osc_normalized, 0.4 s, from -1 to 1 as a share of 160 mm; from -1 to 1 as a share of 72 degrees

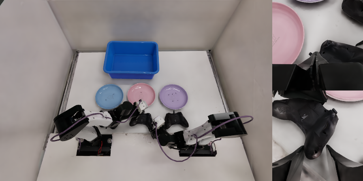R 91 -42 38, 72 60 -35, 64 -77 0, 42. L 178 11 57, 43 -80 -42, -89 -46 -2, 2. Camera -175 39 967, 49 2 -87, 3 -100 -1

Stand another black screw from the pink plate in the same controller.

[0.000, 0.000, 0.000, 0.000, 0.000, 0.000, 0.17, 0.006, 0.004, -0.003, 0.002, -0.001, 0.007, 0.99]
